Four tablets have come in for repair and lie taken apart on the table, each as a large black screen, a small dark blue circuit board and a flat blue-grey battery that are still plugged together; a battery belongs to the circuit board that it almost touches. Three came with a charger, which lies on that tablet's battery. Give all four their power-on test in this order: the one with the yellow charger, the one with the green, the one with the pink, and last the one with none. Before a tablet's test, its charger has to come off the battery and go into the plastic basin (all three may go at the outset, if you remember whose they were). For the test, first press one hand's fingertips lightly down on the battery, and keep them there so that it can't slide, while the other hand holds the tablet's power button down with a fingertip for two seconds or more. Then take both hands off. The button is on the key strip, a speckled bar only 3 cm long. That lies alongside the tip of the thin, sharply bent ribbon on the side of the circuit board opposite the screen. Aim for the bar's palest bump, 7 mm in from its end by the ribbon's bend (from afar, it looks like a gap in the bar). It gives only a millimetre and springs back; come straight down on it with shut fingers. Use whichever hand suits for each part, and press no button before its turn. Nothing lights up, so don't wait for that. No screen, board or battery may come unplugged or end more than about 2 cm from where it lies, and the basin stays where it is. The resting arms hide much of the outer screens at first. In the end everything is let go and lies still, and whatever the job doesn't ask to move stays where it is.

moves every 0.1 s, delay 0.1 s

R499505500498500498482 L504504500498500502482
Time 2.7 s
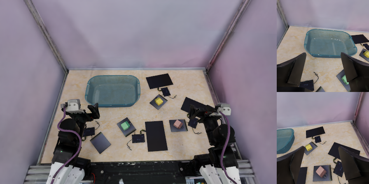C555 R582668347494497600599515506088 L442670348501504600599484499087

R497509501497499496482 L508509500496501504482
R495518502494498493487 L515517500493502509487
R493525502491497490500 L516524500490501512500
R492534503488496486500 L519532501487502516500
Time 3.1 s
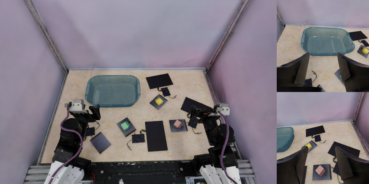C555 R581670347493500600599512507070 L447672348507508599599487494070

R491540503485495483500 L519536501485502519500
R495531503489497486500 L509526501489499515500
R495531502488496486500 L509524500489500515500
R495531502487495485500 L510520500489501515500
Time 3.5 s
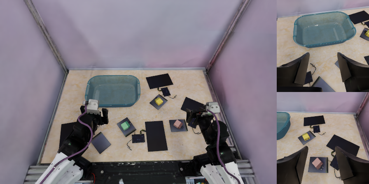C555 R578680348488513598599501512070 L456684348512525596599500487070

R492534502485492484500 L516521500487504516500
R491537502483490484500 L521524500485507516500
R491535501482489485500 L519524500484508515500
R489530500483487486500 L518523499484508514500
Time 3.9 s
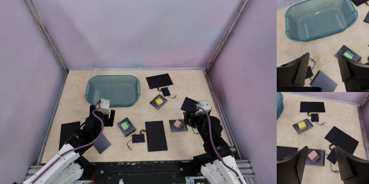C555 R577691349486531594598490518070 L462693348514542590597512479070

R488525500483486487500 L520520499483510513500
R488519500485485489500 L523520498482512512500
R487513502486484490500 L523519497482513511500
R487511502486484491500 L522519496481514510500
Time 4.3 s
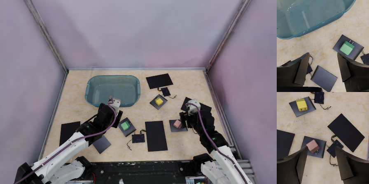C555 R574703349482553583593483531070 L468702349514561578593520468070

R488511502485484492500 L522520495481515510500
R489511502485484493500 L522520495480515510500
R490511502485484494500 L522521494480516509500
R490511501485484494500 L521520493479516509500
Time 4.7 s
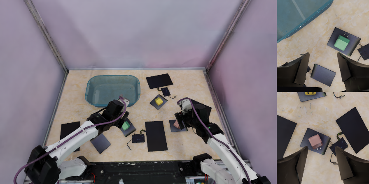C555 R571712349478570567586482547070 L475709349516577562586520453070

R491510502485483495500 L520520492479516508500
R491511502484483496500 L519519492478516508500
R492511501484484497500 L518518492479516508500
R493509500486485498500 L515516491481515507500
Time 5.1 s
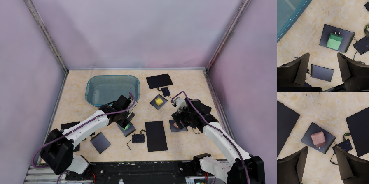C555 R570718349475583549578487561070 L481717348517589542577515438070

R493505500489487499500 L511513491484513505500
R495502500491488500500 L508510491486511504500
R495500500493490500500 L506507492488510503500
R496499501494491501500 L506506494489509503500
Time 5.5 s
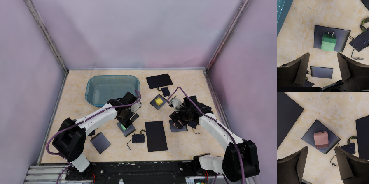C555 R569723349473590535571493571070 L485722348516595526569508429070

R495499500494492501500 L504505494490508503500
R495499501494493501500 L503505494490507503500
R496499501495493501500 L503505494491507503500
R496497501496494502500 L502504494492506502500
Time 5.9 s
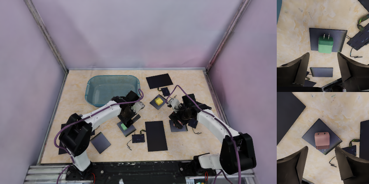C555 R568725349473592527566497575070 L487724347516597517565503424070

R496495501497495502500 L500502494494505502500
R497493501499497502500 L499499495496503501500
R497492502500498502500 L499497496497502501500
R497492501500498503500 L499497497
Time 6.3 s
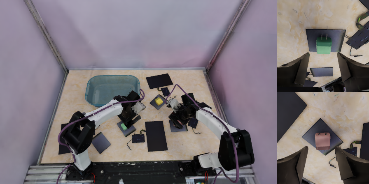C555 R568726349473593524564499577070 L488726347515598513562501422070

R497492501500498503500 L499497497
R497493502 L499498497
R497495501 L499499498
R498497500
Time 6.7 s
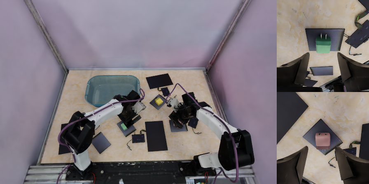C555 R568725349471593523563501578070 L488725346515598512561500421070

hold
hold
hold
hold
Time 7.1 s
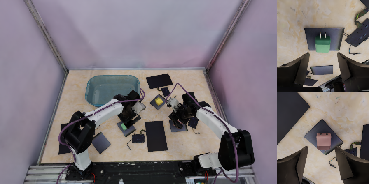C555 R567724349470593522563502578070 L487725346514598510561499421070

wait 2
R504508499501498499500 L498507500
R507515498501497499500 L496513499
R508517497501496500500 L496515499501501499500
R506522495 L495520498
R503523494 L496519500
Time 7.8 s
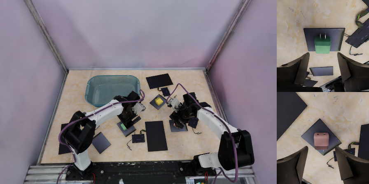C555 R569726350470592524561500579070 L487727345514598510560499420070

R500523495 L498518502
R500523496 L499516502
R500523495 L498517502
R500522495 L497516501
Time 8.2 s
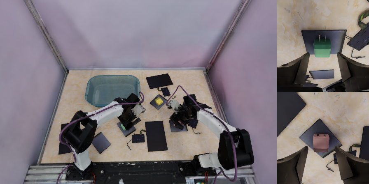C555 R569729350469592524560499580070 L487731345515598511560500420070

R501520494 L497515501
R501519494 L497513500
R501519493497500499500 L497513500
R501517493497500499500 L496511500
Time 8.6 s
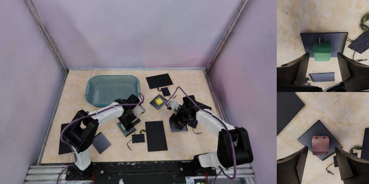C555 R569731350469592525560499580070 L487733345515598511560500420070

R501515492497500499500 L496509499
R501514492497500499500 L496507499
R501513491496500499500 L496507499
R501513491496500499500 L496507499
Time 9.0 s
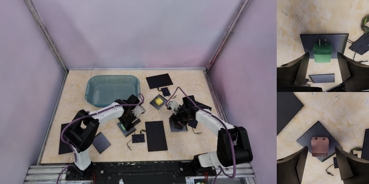C555 R569732350469592525560499580070 L487734346516598511560500420070

R502513491496500499500 L496507499
R502512492497500499460 L496506499499499501460
R501507495498501500460 L497503500499499501460
R500503499500500500460 L498501501500499500460
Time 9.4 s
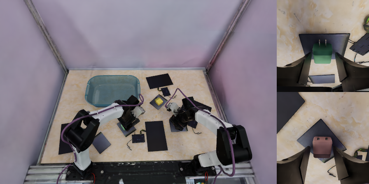C555 R570735348469593522560501580050 L487736345515598511560500420050

R500500500500500500474 L499500500500499500474
R500500501500500500474 L499500500500500500474
R500500501500500500474 L499500500500500500474
hold
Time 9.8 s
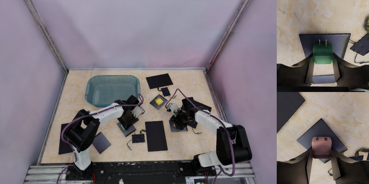C555 R570735348469593522560501580041 L487736345515598510560499420041

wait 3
R499491501500501500490 L499494500
R499481501 L499487500
R490467507501504502490 L499475501500497501490
R481453513501506503490 L498464502500494501490
R463446523503508505490 L496448506501490501490
R451446527503510505490 L496436510502487500490
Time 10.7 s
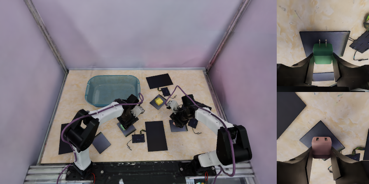C555 R567729351468592522562502579041 L486733345514599509561498421041

R451457524501511505490 L491435512502486500490
R457470520498512503490 L487439512502487500490
R464478517497512502490 L483447511501487501490
R475482512498510501490 L484461505500490502490
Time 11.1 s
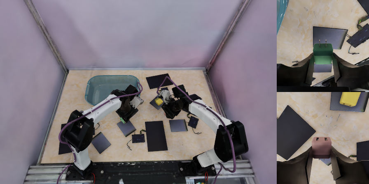C555 R551718359464589527565504576041 L485719351515598512570498428041

R473480515500510502490 L483464508501491502490
R471479517501510502490 L482467512501491502490
R464477522501509503490 L480466518501490502490
R470480518501507502490 L484471517501492502490
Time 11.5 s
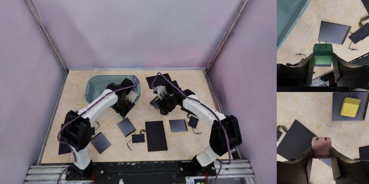C555 R542714363464589527570507571041 L481710355514598513576498435041

R471480518501508503490 L482479517500492502490
R470479517501509502490 L480486516498492503490
R463477521502509503490 L478485521499491503490
R469479517502507502490 L482485519500493502490
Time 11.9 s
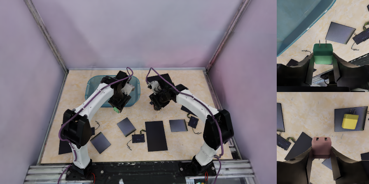C555 R532711369463588529574509567041 L476705362512598515581499441041

R470479517502507503490 L482487519501493502490
R471479517501508503490 L482489519500493502490
R464476521502509503490 L479489525500492502490
R469479516502507502490 L482491521500493502490
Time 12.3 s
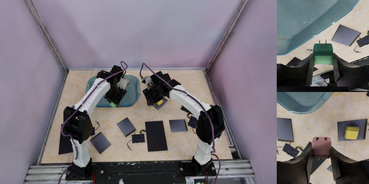C555 R522708375461587531577512563041 L470703369511598516586499448041

R469480515501507502490 L481492520500493502490
R470479515501508503490 L481494519500494502490
R465476520502509503490 L480493524501493501490
R472479514502507503490 L483494520501494501490
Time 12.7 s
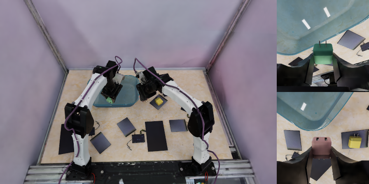C555 R511704381459585533579515560041 L464703377510598517590499456041

R470480513502507503490 L482497520500494501490
R470481513502507504490 L483498520500494501490
R464479519503508505490 L482500524501493501490
R471482514503507504490 L484499518501494501490
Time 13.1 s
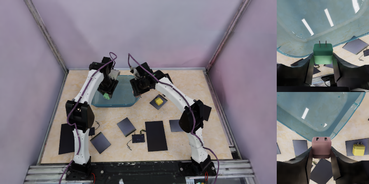C555 R501701387457583536581518556041 L458704384508598518593499462041

R470487512504507506490 L484503517500493501490
R470491512506508508490 L485505518501493501490
R463491519509508511490 L484508523501492501490
R466488520510507510490 L486507518501493501490
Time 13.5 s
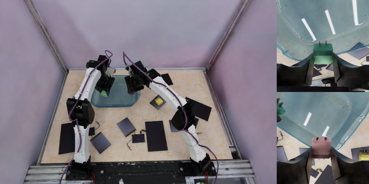C555 R493701391455581538583521552041 L453708391507598519595499468041

R464493523510507511490 L487511517501492501490
R465499523509507511490 L488514515502491501490
R463504525509508512490 L489517519503490500490
R469500521508507510490 L491515518504491501490
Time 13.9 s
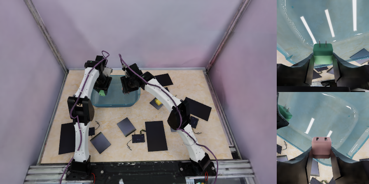C555 R484707395452576543583525549041 L448713395506598518597499474041

R473506517506507508490 L492521514503491501490
R476508515505507507490 L494525511502491501490
R477511516505507507490 L496528511503490501490
R480507514505506507490 L496519513504492501490
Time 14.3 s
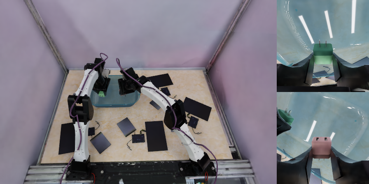C555 R479716398451575544585529545041 L446721398505598518598498481041

R484509511503506505490 L497517513505492501490
R487507508503506504490 L497513511505493501490
R489507506502506503490 L498513509504493501490
R490508505502505502490 L499510507504493501490
